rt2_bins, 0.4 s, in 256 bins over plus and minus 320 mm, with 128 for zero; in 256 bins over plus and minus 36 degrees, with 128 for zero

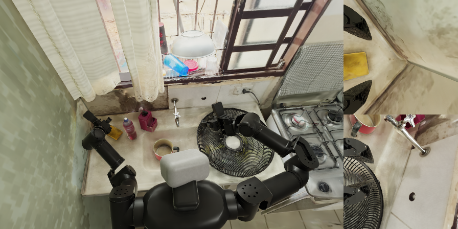R 519 -195 192, 64 28 -71, 41 -91 0, 41. L 597 490 80, 53 34 -78, 71 -68 19, 92. Camera -116 37 1213, 56 -2 -83, -7 -100 -2

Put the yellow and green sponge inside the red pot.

0 128 128 128 128 128 128 138 125 119 126 119 158 134 0
